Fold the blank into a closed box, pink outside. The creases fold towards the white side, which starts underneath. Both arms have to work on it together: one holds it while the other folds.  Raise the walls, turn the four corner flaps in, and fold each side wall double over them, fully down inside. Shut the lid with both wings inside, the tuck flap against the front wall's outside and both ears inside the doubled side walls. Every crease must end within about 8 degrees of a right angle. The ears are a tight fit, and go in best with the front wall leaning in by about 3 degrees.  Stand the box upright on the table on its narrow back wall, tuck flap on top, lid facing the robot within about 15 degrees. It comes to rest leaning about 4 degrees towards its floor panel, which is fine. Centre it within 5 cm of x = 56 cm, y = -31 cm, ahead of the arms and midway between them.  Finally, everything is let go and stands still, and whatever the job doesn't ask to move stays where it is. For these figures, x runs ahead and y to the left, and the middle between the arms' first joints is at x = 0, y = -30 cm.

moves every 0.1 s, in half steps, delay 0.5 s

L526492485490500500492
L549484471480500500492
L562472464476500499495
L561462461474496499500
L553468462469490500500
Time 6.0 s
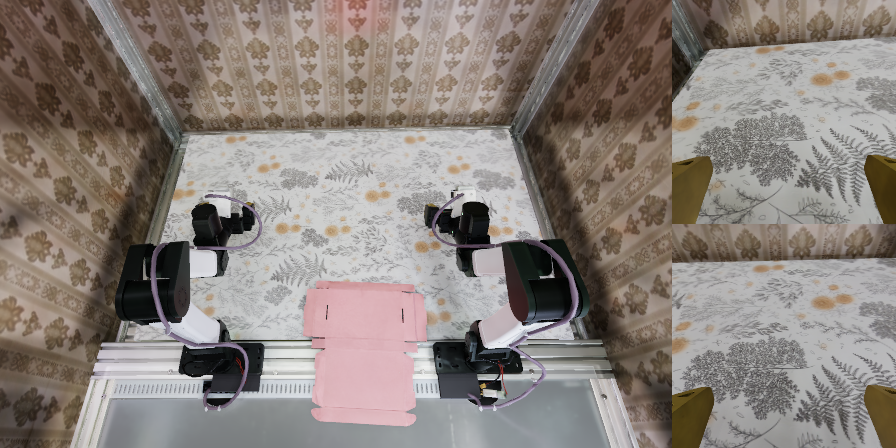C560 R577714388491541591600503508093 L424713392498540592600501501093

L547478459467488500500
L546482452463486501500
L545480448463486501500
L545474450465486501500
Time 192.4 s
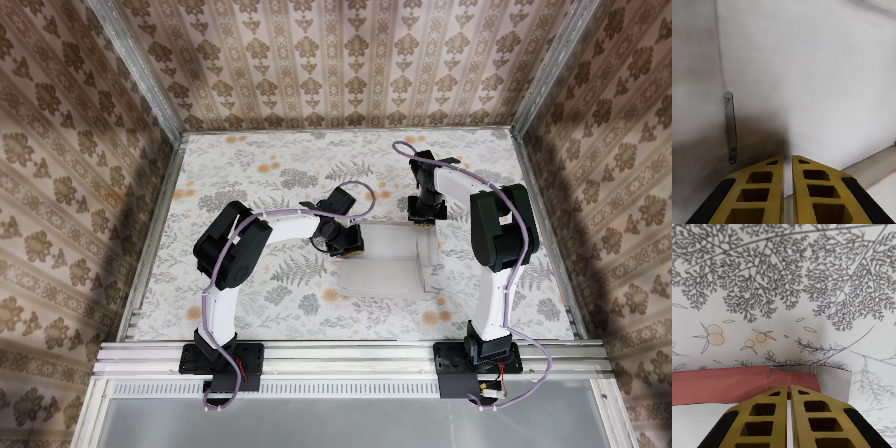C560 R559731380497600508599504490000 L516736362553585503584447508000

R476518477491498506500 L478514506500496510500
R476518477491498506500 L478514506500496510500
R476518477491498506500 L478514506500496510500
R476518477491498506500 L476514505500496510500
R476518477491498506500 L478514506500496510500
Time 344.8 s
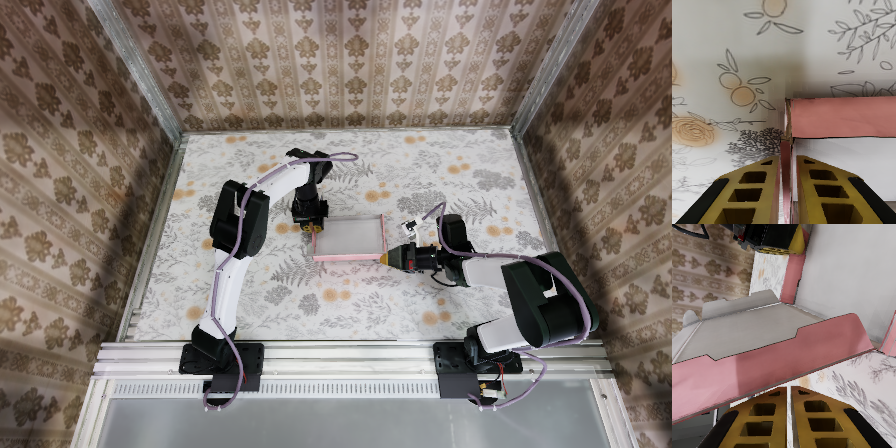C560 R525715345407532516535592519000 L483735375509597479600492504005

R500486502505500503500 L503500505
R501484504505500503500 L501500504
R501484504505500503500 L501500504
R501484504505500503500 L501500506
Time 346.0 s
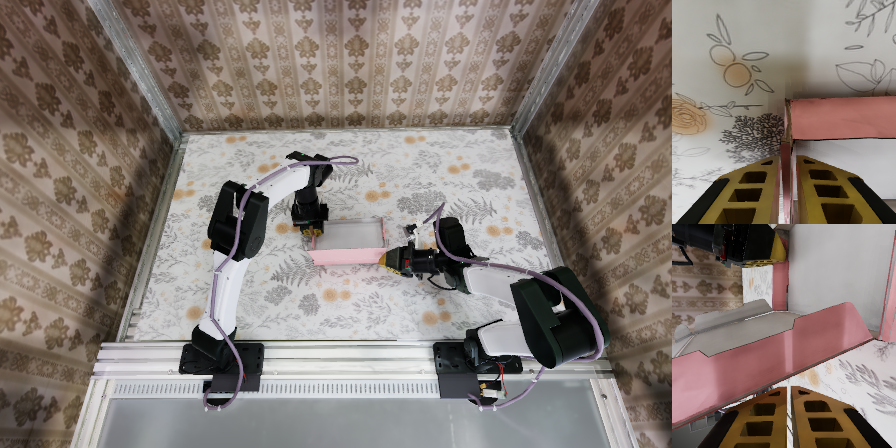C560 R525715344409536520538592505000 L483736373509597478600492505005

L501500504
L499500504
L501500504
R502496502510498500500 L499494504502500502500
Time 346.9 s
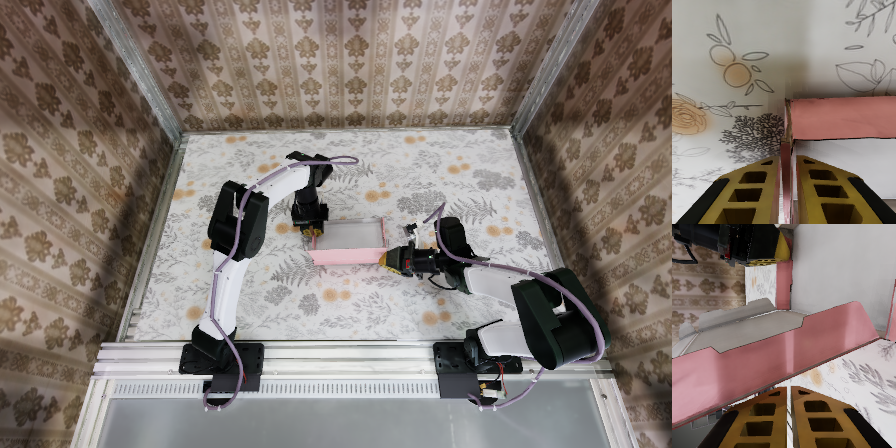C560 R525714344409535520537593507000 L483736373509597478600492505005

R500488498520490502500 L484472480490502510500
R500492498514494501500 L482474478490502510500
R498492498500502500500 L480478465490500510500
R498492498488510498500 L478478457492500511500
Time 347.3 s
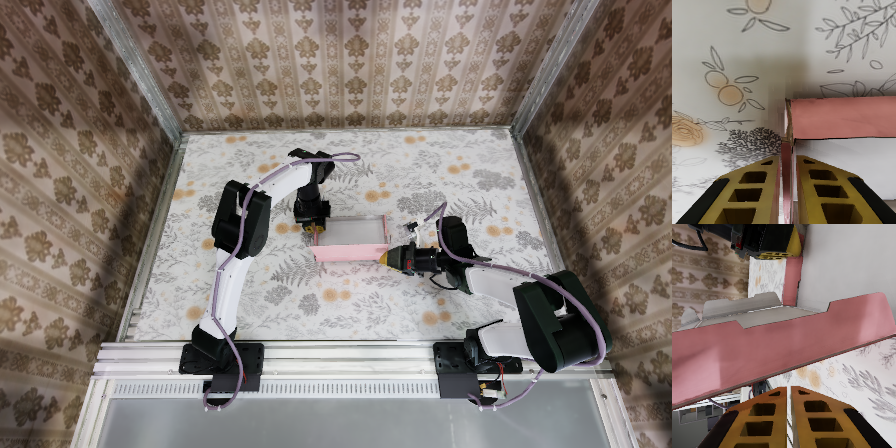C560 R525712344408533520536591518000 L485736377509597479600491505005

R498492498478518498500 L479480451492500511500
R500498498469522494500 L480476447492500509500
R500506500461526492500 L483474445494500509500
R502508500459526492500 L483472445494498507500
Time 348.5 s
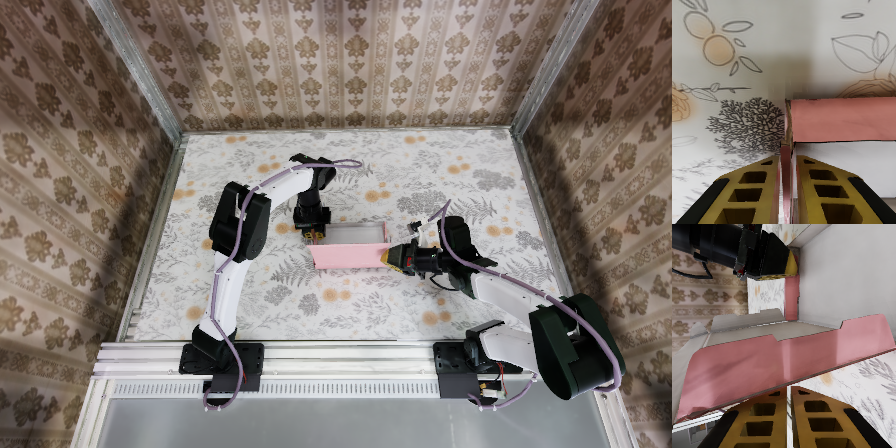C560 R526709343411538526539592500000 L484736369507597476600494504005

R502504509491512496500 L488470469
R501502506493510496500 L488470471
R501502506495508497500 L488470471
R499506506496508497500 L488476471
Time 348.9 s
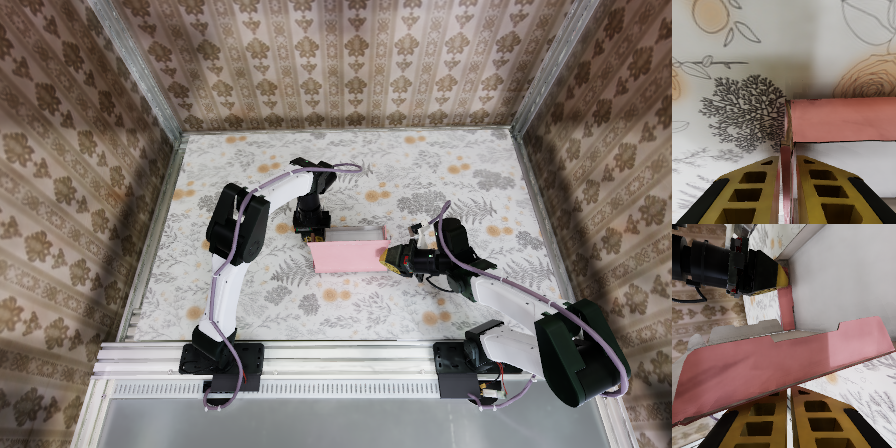C560 R525710343414542530540591488000 L484736366507597476600494505005

R499510506498506498500 L488482471
R499510504 L490482478
R501514504 L491488484
R499520504 L491494486
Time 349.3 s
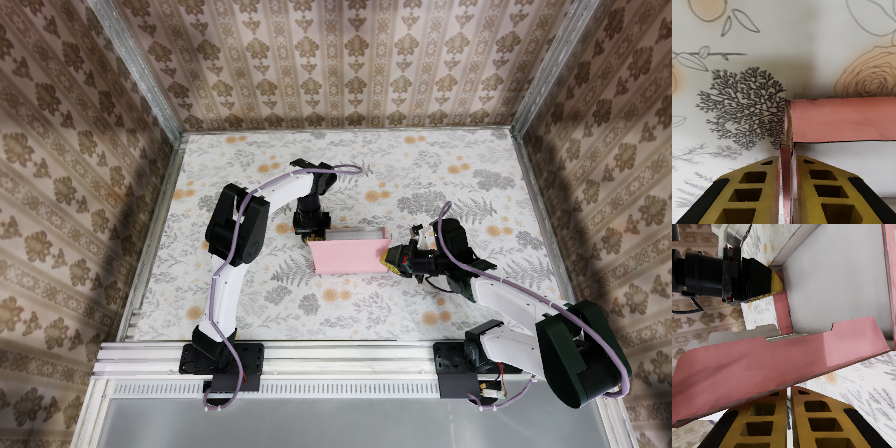C560 R526711343416543531540590484000 L484736366507597476600495505005

R499518504 L491494486
R500520502 L491494486
R500518498 L491494486
R500518498 L491494486
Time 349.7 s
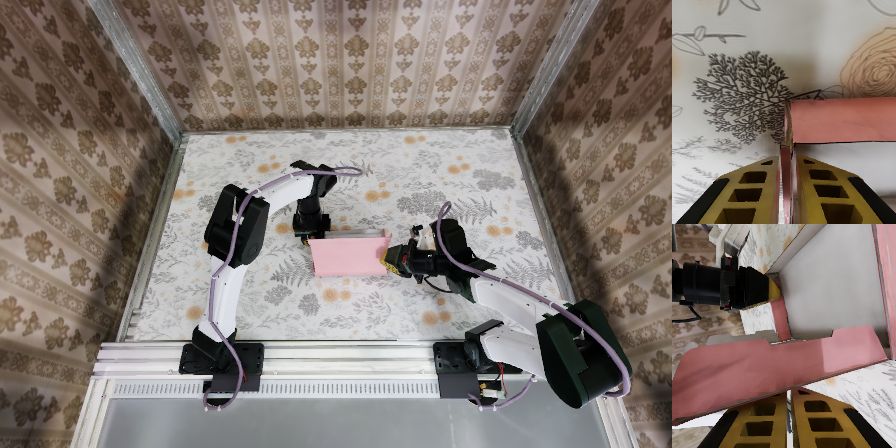C560 R526711343416544532541590483000 L484736364506597475600495505005

R503520496 L491494486
R501520496 L491494486
R501518496 L491494486
R501512496 L490494488
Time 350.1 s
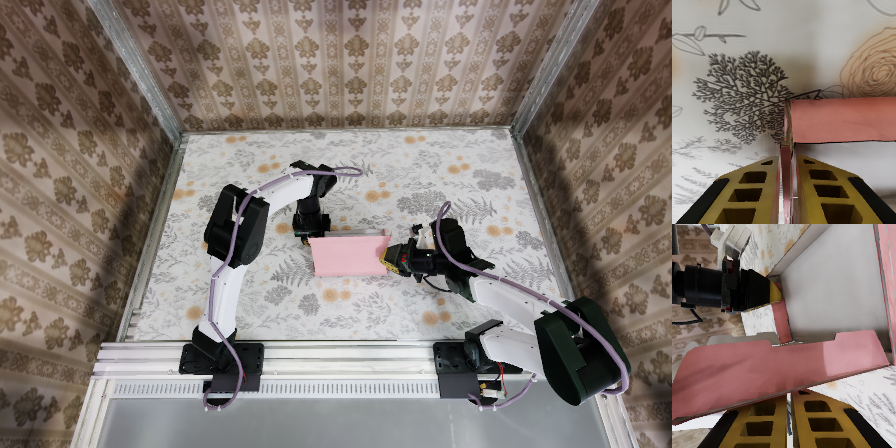C560 R525711344416544533540590483000 L484736364506597475600495505005

R502504500 L492494490
L493494493
L495494493
L495494493
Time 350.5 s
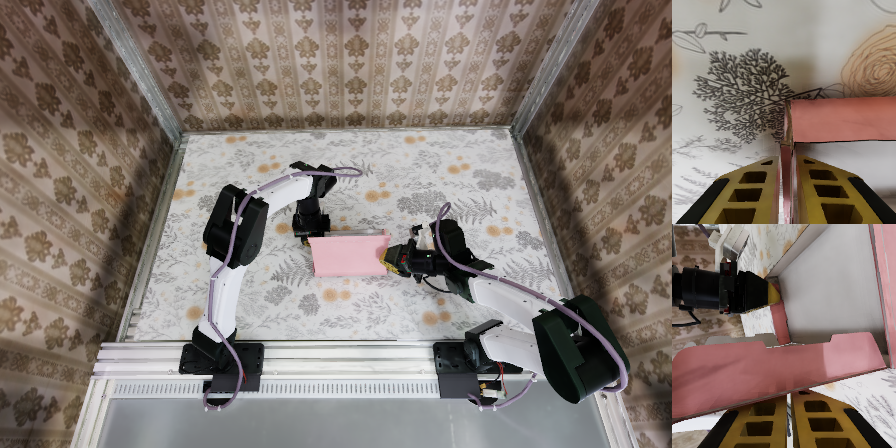C560 R526713344417544533541590483000 L484736364506597476600495505005

L495494493
L495494495
L497494495
L498494500
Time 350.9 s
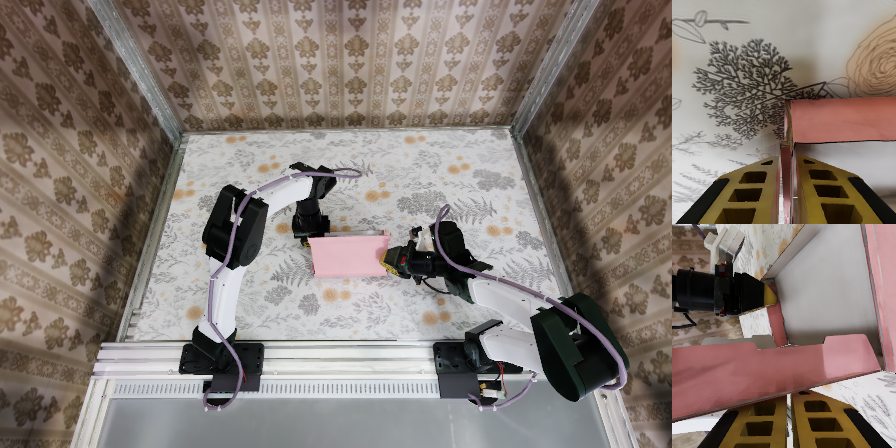C560 R526713344417544533541590483000 L483736363506597475600495506005

L501494504
L503496507
L502496509
L504496509
R498500502 L504496509
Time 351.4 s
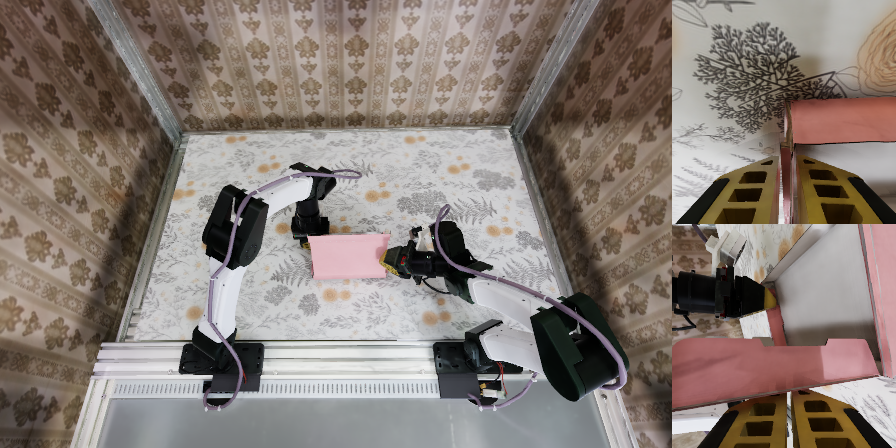C560 R526713344417544533541590483000 L483736362505596473600497506005

R497500505500500498500 L504496509
R496498509501502496500 L504496509
R497494516 L502496509
R497490516 L504496509
R495488515 L504496509
R495484513 L505498507503500496512
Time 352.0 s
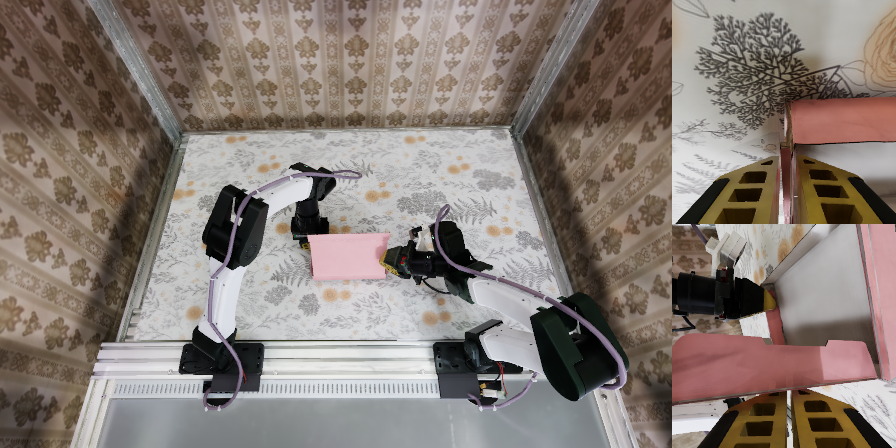C560 R526714344417545533541589482000 L482736361504596473600497506005

R495482513 L505498507503500496512
R495482513 L505498507503500496508
R493482513 L503500507
R494486509 L503502505
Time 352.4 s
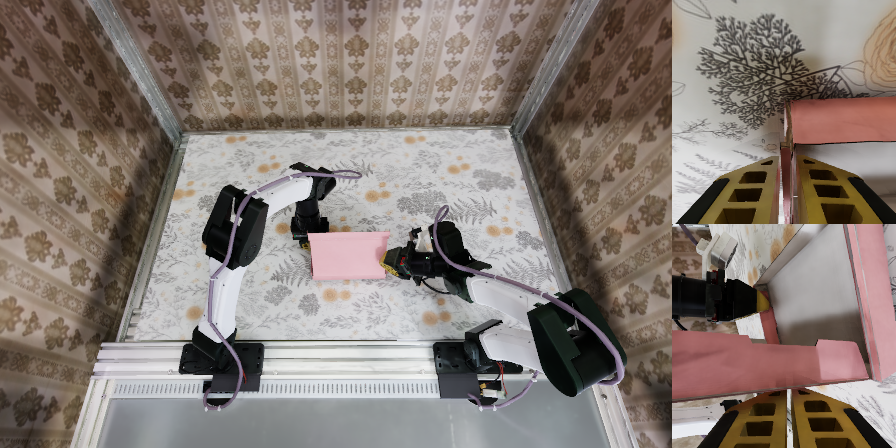C560 R526715344418546533542589480000 L482736361504596473600497506005

R497494504 L505502505
L505502505
L503502505
L502486513
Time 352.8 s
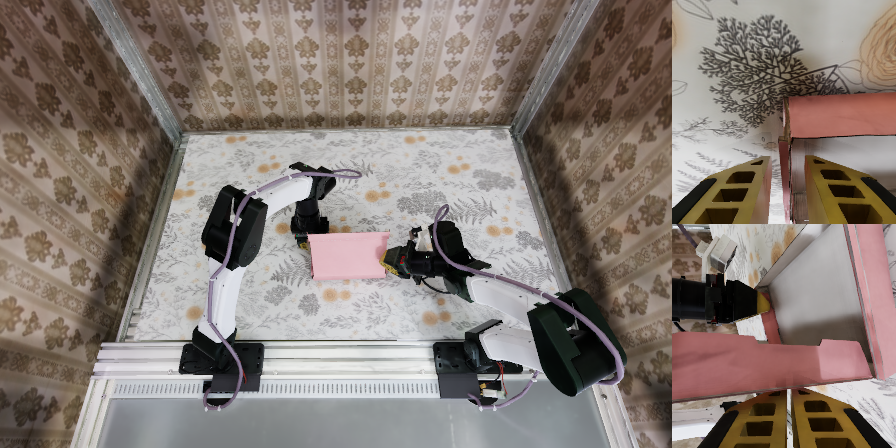C560 R526714345418546534542589482000 L482735362505596474600497506016

L500472518
L500460522
L489458512493500505500
L480478496488498510500
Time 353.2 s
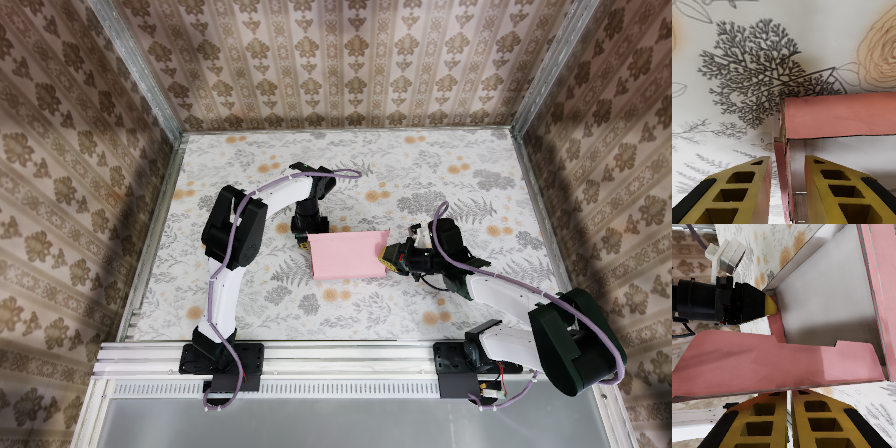C560 R525713346418545534542589482000 L483735362505596474600496506016

L475500481483498511500
L475518472481500512500
L477522473482500511500
L466518487483484513524
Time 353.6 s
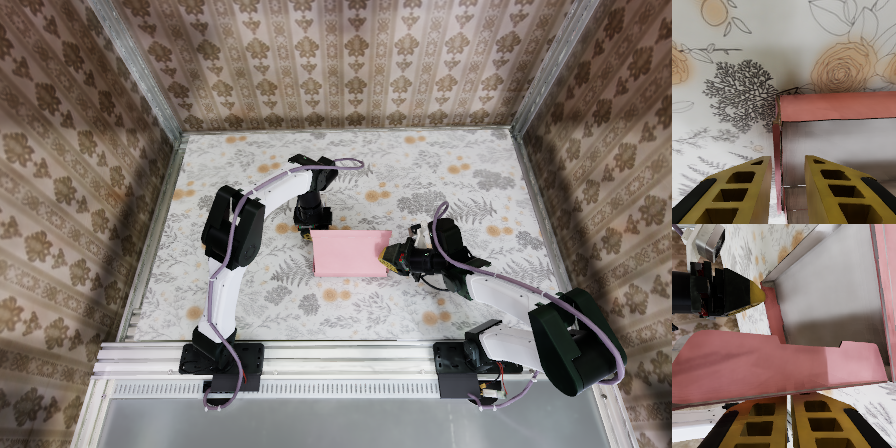C560 R525713346418546534542589482000 L486728369510598482600491504016

L455516499483468515524
L449512512482454517513
L449510518484444519500
L452514517483442521500
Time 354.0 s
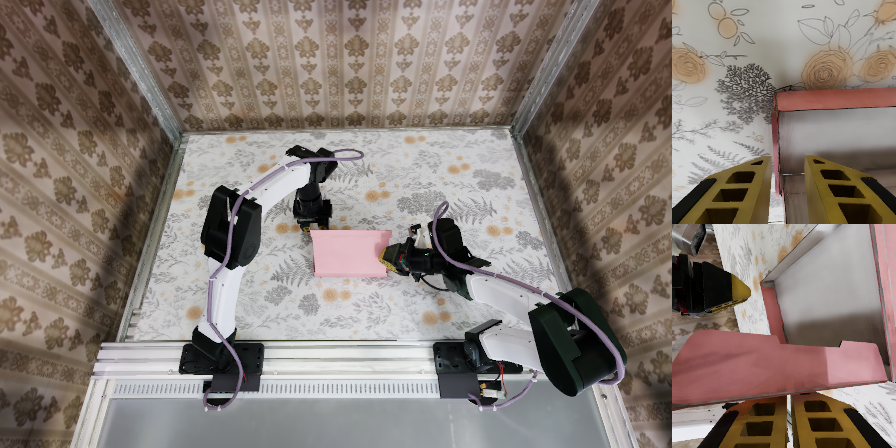C560 R525713346418546534542589482000 L486725369509598481600491504016

L451516512482442521500
L455518499479442522540
L460520488479442522540
L466522479479442522528
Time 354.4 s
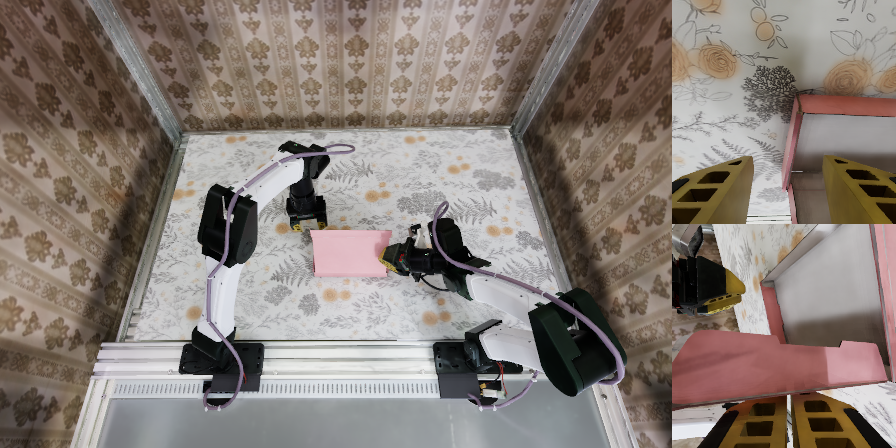C560 R525713346418546534542589482000 L479723374510598481597495523039

L468520475479442522508
R499502504501498496500 L467520473479440522500
R499504506502498492500 L463518470479440522500
R498508508502496488500 L464516468479440522500
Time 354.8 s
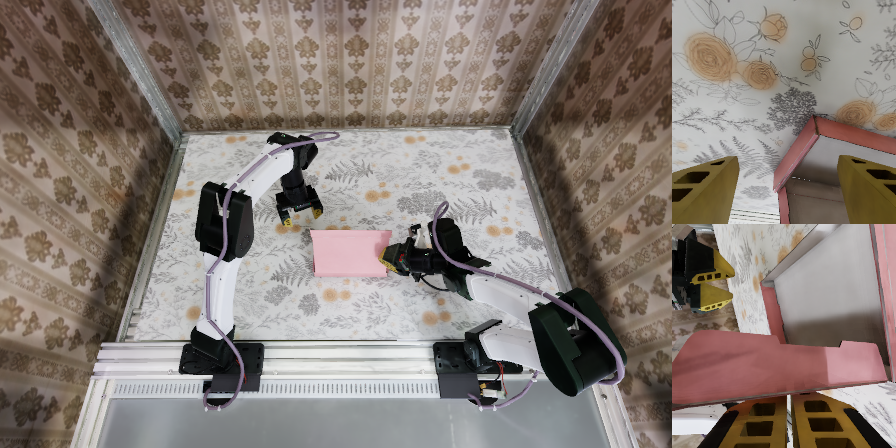C560 R525713346418546534542589482000 L474722377510598480589500545078

R498512508501496486500 L464512468479440522500
R499516506501496486500 L466506469479440522500
R501518506499498484500 L464502466482440521500
R503522505497498483500 L464500464482440521500
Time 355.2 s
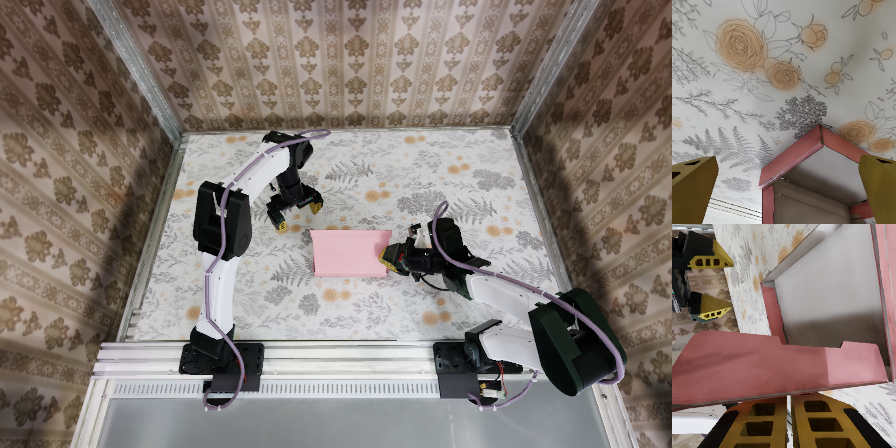C560 R525713346418546534543589483000 L471722377509597479575507565086

R505524507496500481500 L464498464482440521500
R504526509492500478500 L473492470487454516500
R505526507493502476500 L481492472487470512500
R507528507491500474500 L485494472488482510500
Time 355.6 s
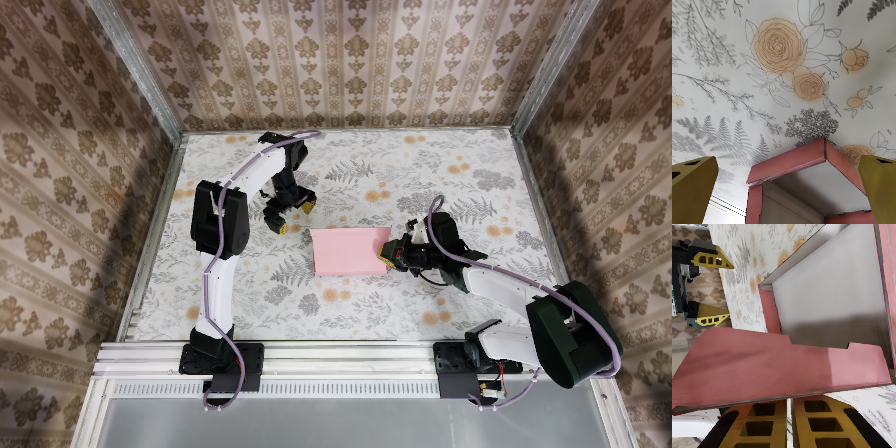C560 R524713348420550533548586485000 L467723376508597476555515582086

R509530504489500473500 L487496473488488508500
R512532502488500471500 L487498473489490506500
R512532500488500469500 L489498475489492506500
R511528494491500476500 L488498477491494506500
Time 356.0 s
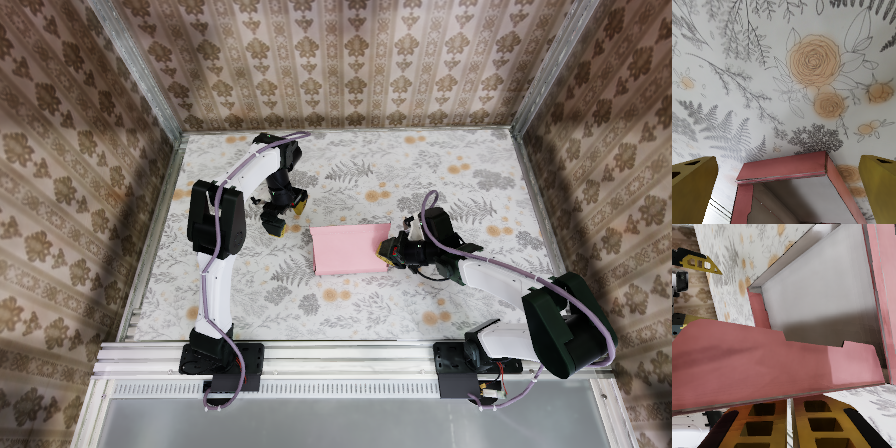C560 R524715350424557531555582484000 L464723374508597475536520591086

R512526492491500482500 L491496484493496505500
R515522489492500488500 L494498489
R510518492493500493500 L495498495
R507514493495500495500
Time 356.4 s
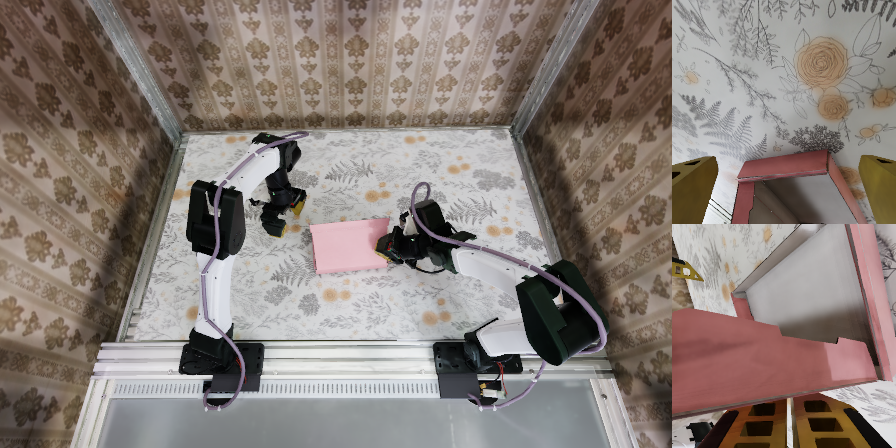C560 R524716353431566529564575482000 L463723373507596473533523592086

R507512495
R505508497
R504506499
hold
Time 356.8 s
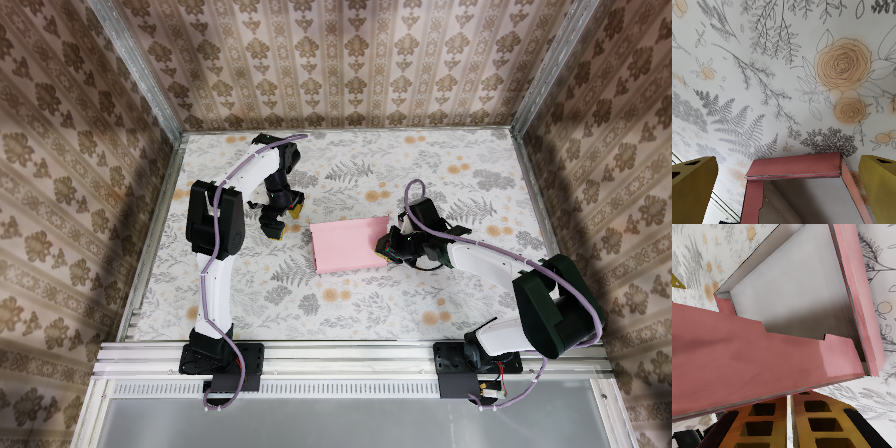C560 R524718352434571527568571481000 L462723371506595470531527591086

hold
hold
hold
R502490490507498497500
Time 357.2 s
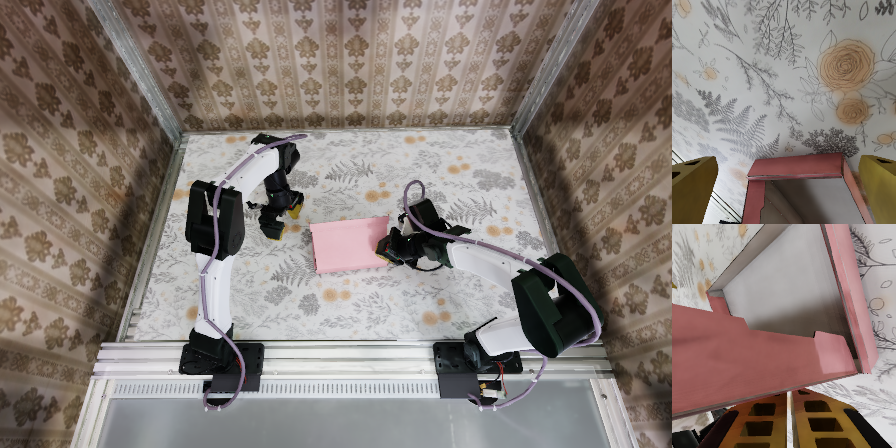C560 R525719351435572525569569480000 L462723370506595470531527591086

R502482482511496494500
R505474475518494491500
R506468469520492492500
R504466468526492485500
R502472470529492479500
R500472471532490474500
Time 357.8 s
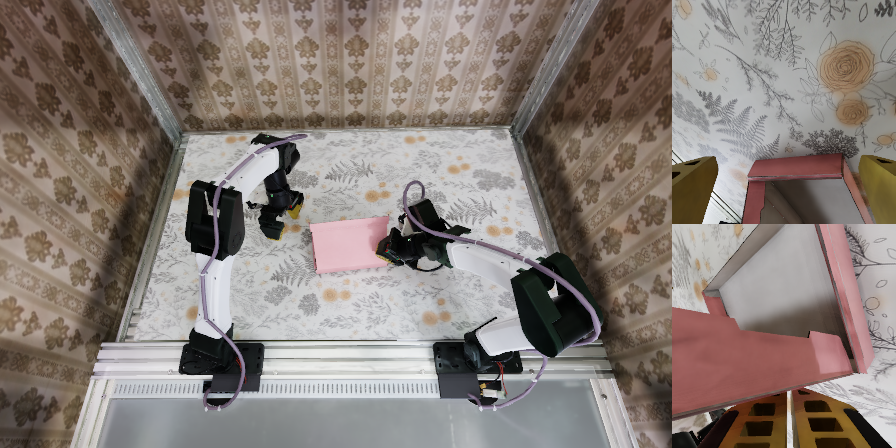C560 R525720351437573526571568480000 L462723371506595470531527591086

R502466480535492470500
R491462504534496474500
R476456526533498478500
R469458541530500482500
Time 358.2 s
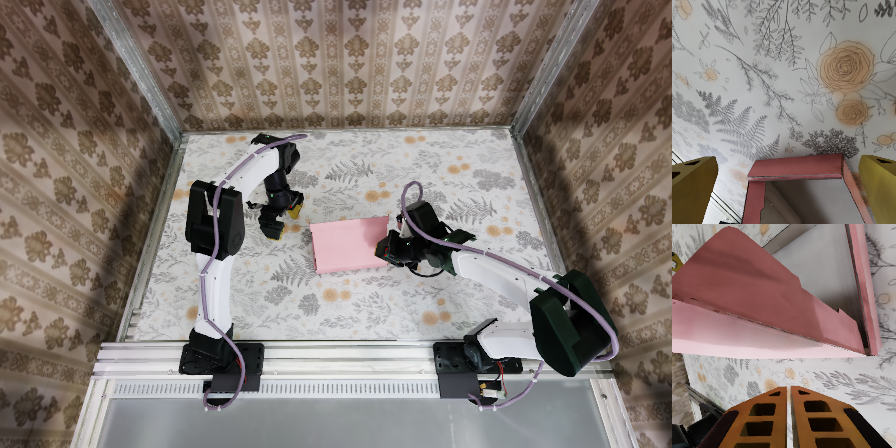C560 R523712346439573531576565496000 L462723371506595470531527591086

R465468544526500481500
R469476543517500485500
R470478545512502490500
R472476545507502495500
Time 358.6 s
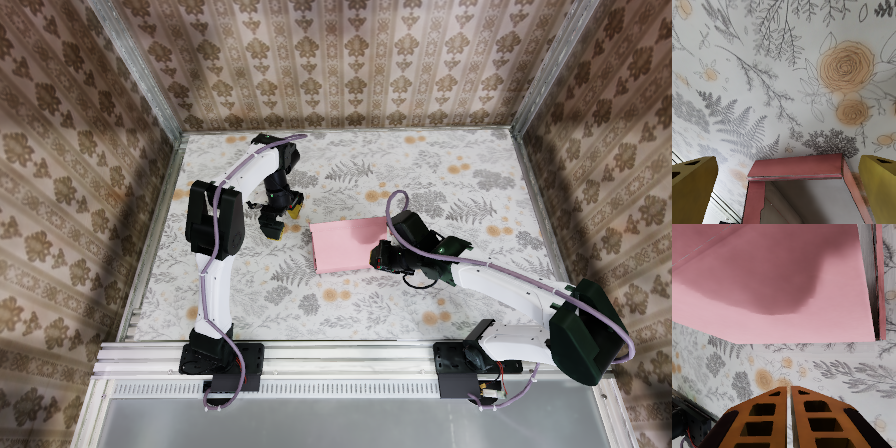C560 R520707345445575538582556509000 L462723371506595470531527591086

R470476545505502497500
R481484531
R492492517
R503506515
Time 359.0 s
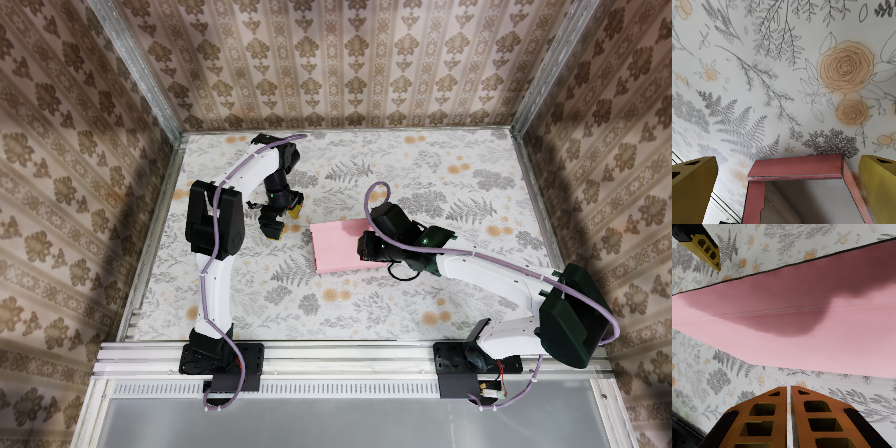C560 R512702352450575544586549516000 L462723371506595470531527591086

R503514523
R502518531
R501518535
R495510536505502505500
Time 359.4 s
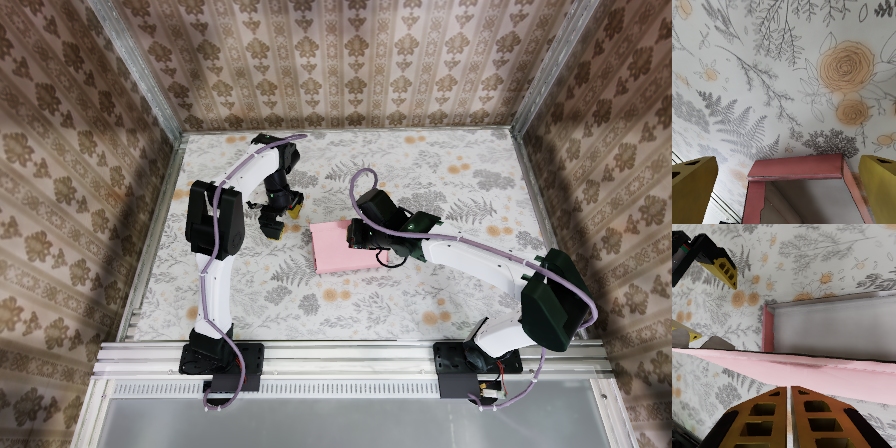C560 R508699356450574544586548517000 L462723371506595470531527591086

R489506536507502507500
R488500528507500507500
R487500526506500509500
R489500524508500510500
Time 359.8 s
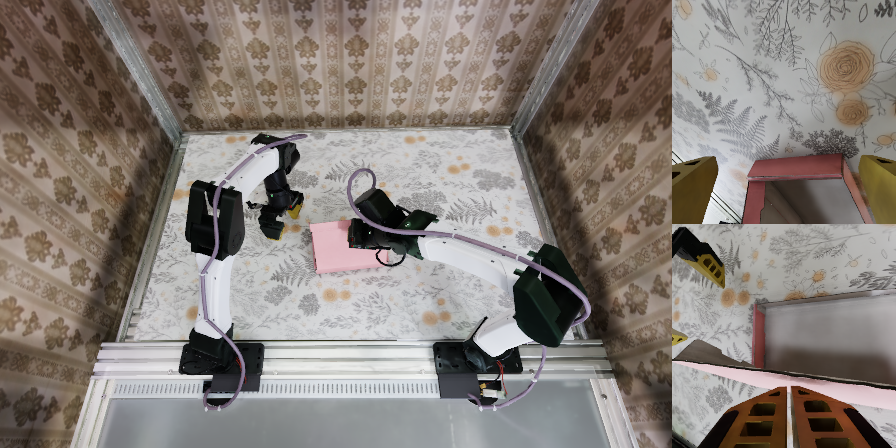C560 R510704358454577543588545515000 L462723371506595470531527591086

R489502526506500509500
R489508524505500507500
R492512521505500507500
R492512521505500507500
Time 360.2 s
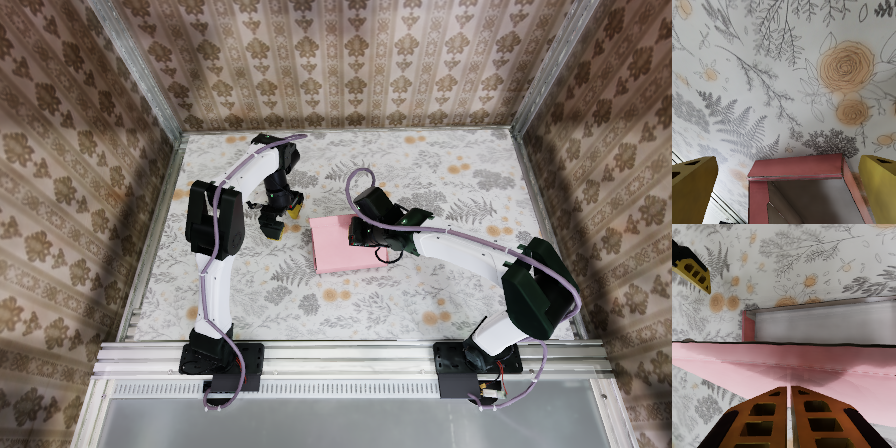C560 R510706361454578544589544515000 L462723371506595470531527591086

R492506517504500509500
R495504513503500507500
R496504509503500507500
R496504507501500506500
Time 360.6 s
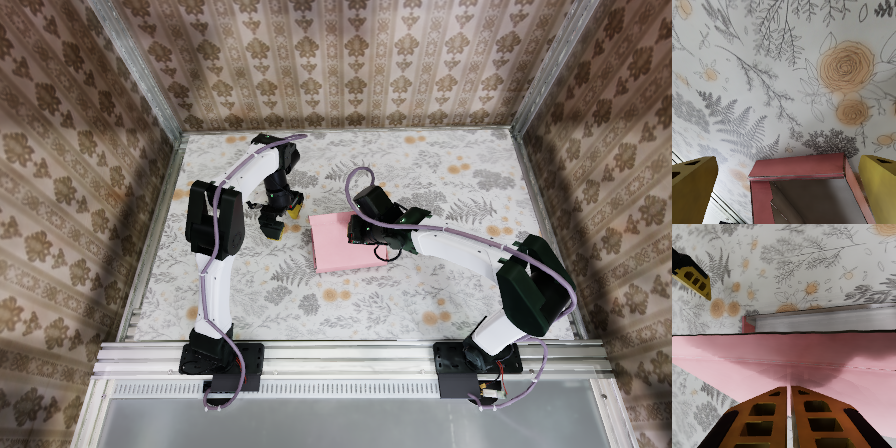C560 R509708363454577545588544515000 L462723371506595470531527591086

R496504507501500506500
R496504507
R497504505
R500506502
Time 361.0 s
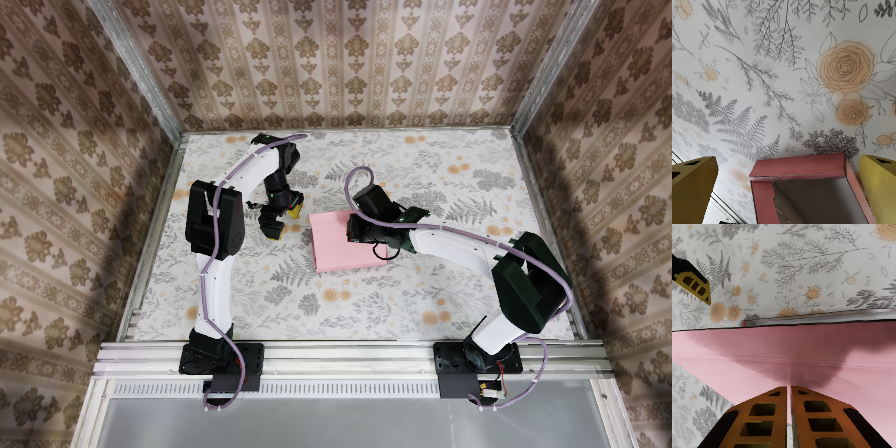C560 R508708364453576545588545516000 L462723371506595470531527591086

R500508498
R503508496
R502504498
hold
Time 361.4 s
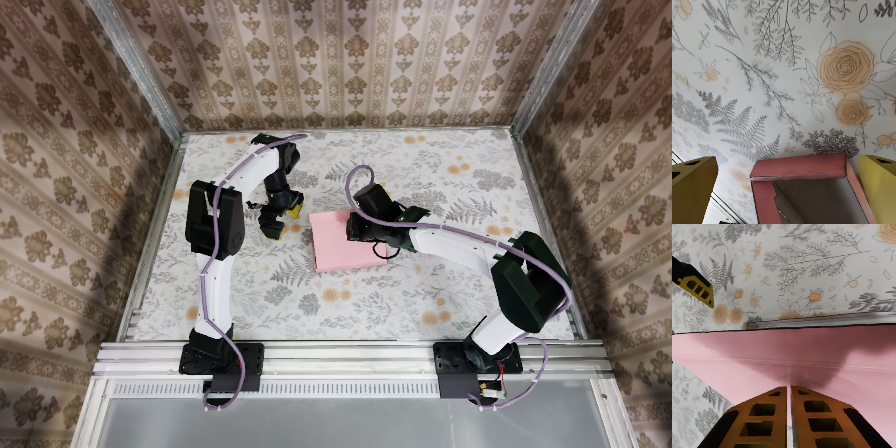C560 R508707366451574546587547516000 L462723371506595470531527591086

hold
hold
R501512506
R500522512
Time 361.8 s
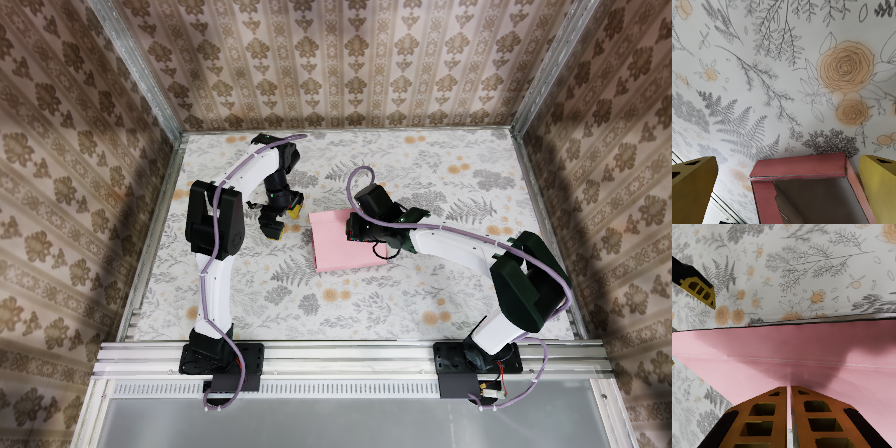C560 R508708365451574546587547516000 L462723371506595470531527591086

R498530518
R496532520
R494530517
R495528515
R495528513
R495528513
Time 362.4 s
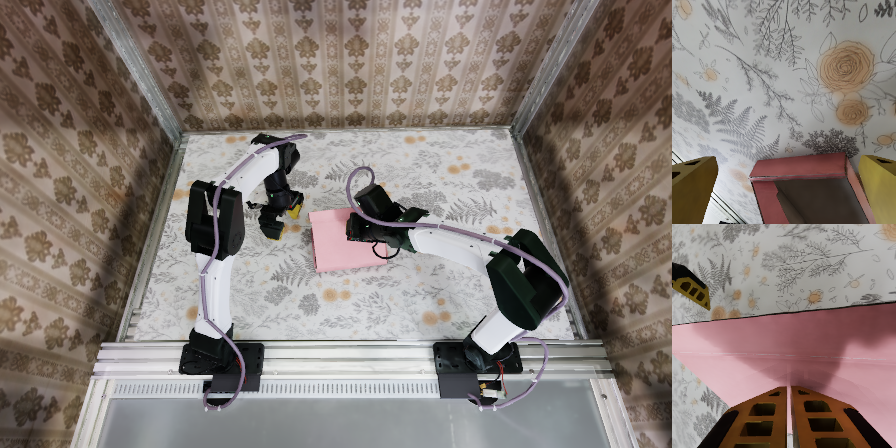C560 R508711367452575545587547515000 L462723371506595470531527591086

R494528511
R494528509
R495518505
R495514505
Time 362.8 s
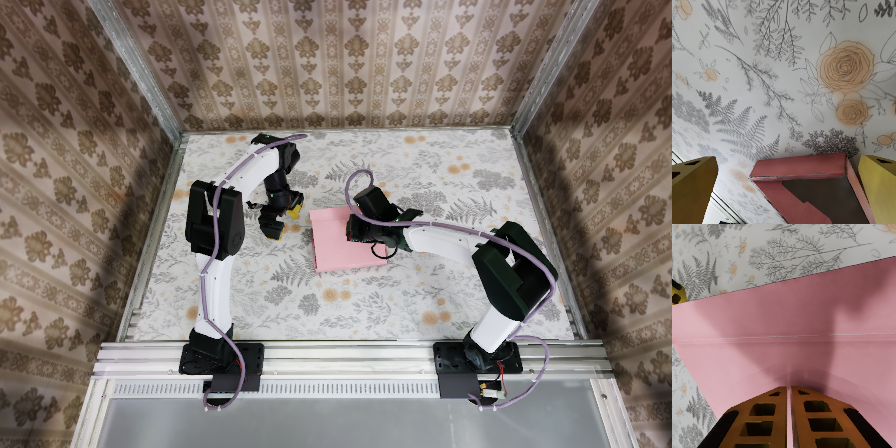C560 R508717369452575545587547515000 L462723371506595470531527591086

R495512505
R497516505
R497514504
R498512502
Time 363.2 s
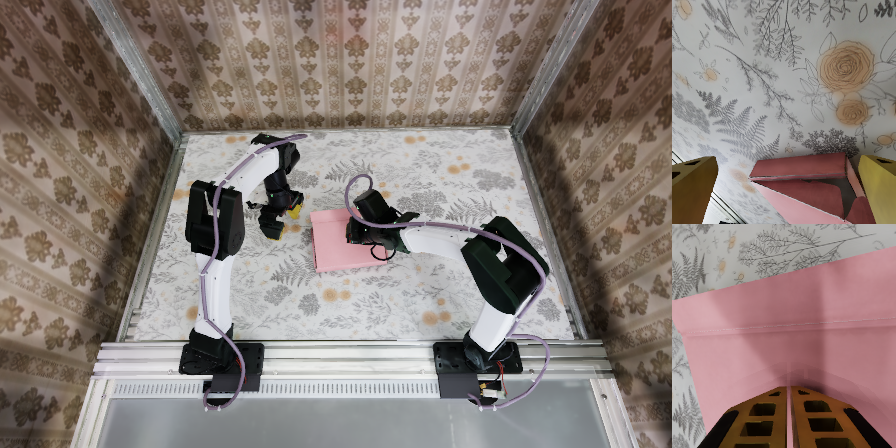C560 R508722370452575545587547515000 L462723371506595470531527591086

R498510502
R498512502
R498516502
R498512500
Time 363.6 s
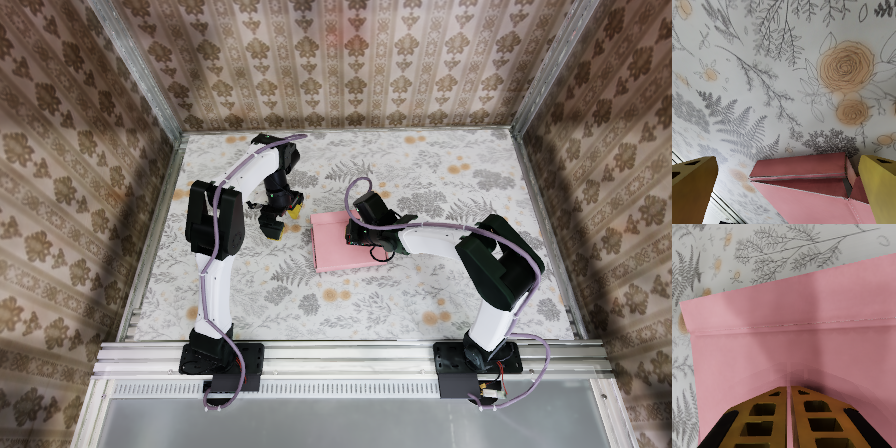C560 R508725371452575545587547515000 L462723371506595470531527591086

R498506500
hold
hold
R500484502504498501500
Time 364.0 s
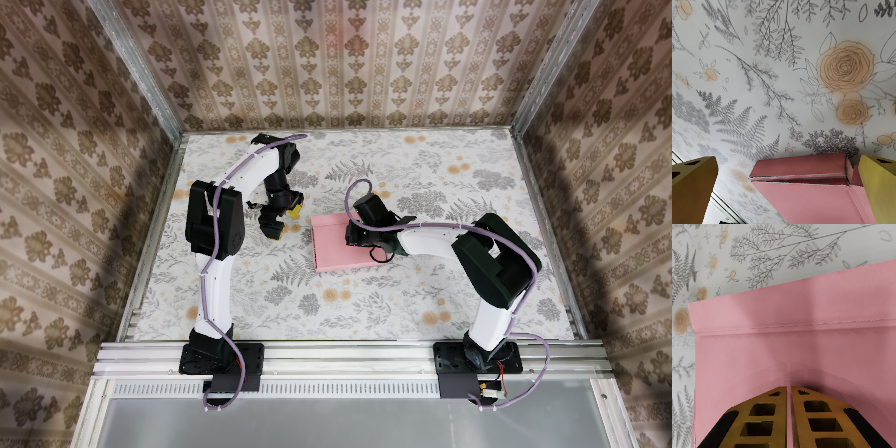C560 R507727371451575546587547515000 L462723371506595470531527591086

R500466502504496501500
R500468502504496501500
R500468502
R519468498491492496500
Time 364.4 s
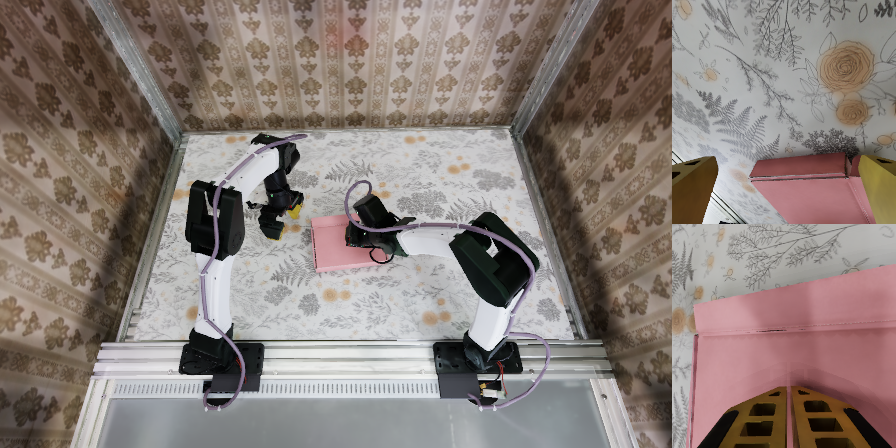C560 R507727371451574546587547515000 L462723371506595470531527591086

R538468495477488491500
R555468491466484487500 L530500504501496496500
R561470482460480486500 L560500506502492492500
R557474469456476485500 L585498511502486488500
R557484459452474484500 L605500515503482486500
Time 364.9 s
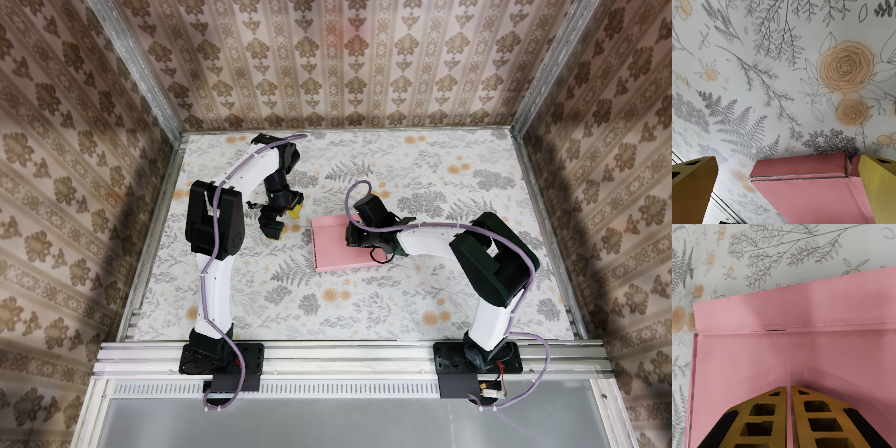C560 R508727371451575544587547517000 L462723371506595470531527591086

R561492453447474481500 L611508514499480484500
R564504448443474480500 L610518512495476485500
R547506448454478485500 L608522512491476484500
R529500449467484489500 L604520511491476484500
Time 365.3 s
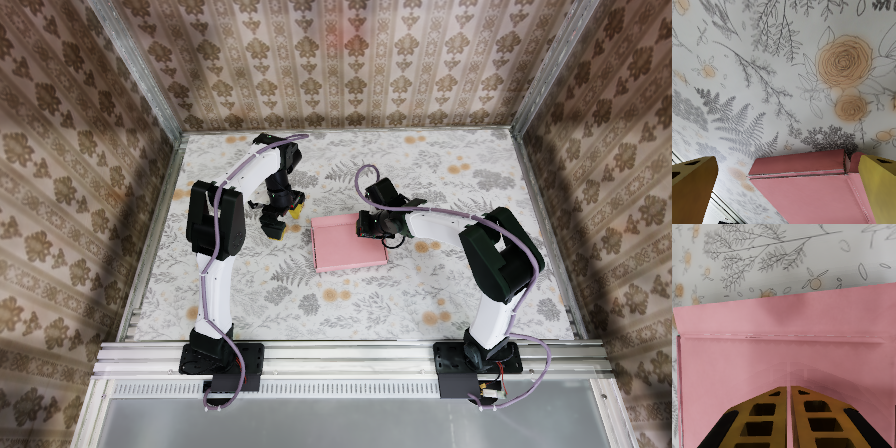C560 R517724374453583530588545514000 L466721371506596473531524592086

R510494453479488494500 L580518508492480488500
R501496465484492497500 L566524505491484492500
R499500475488494500500 L560530504491488494500
R496500481490496500500 L548530504491490494500
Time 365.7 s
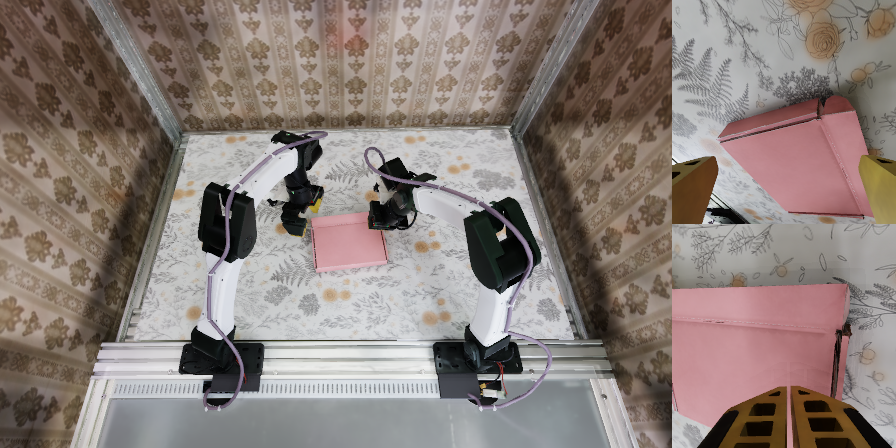C560 R525724374458590510590541513000 L481720373514596477527519594086

R496504481490496500500 L547532499489492496500
R498506481492498498500 L547530501491492496500
R498508481492498498500 L546530503491492496500
R498508479490498498500 L538528495488494498500
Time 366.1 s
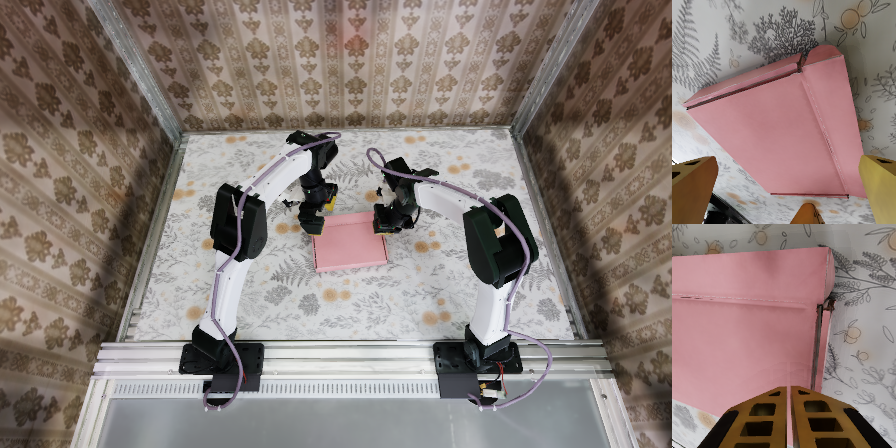C560 R527725371459591504590540514000 L490720375518596479523517596086

R500512480490498498500 L528526491488494498500
R500516480490498498500 L518522489488494498500
R498520479492498498500 L515526489488494498500
R498520481492498498500 L515532489488494498500
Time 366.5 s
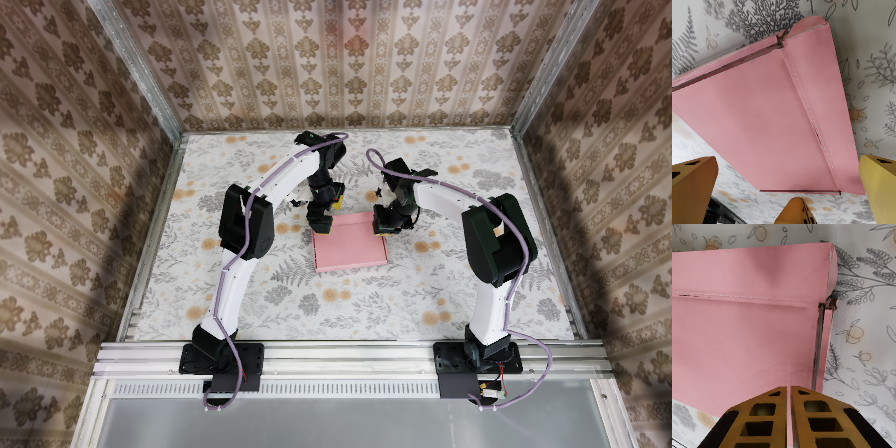C560 R526725370459591503590540514000 L495722376519596479522516596086

R498516481492498498500 L515536489488494498500
R497510483492498498500 L515542489488494498500
R497506483492498498500 L516538491488494498500
R498506481492498498500 L516532491488494498500
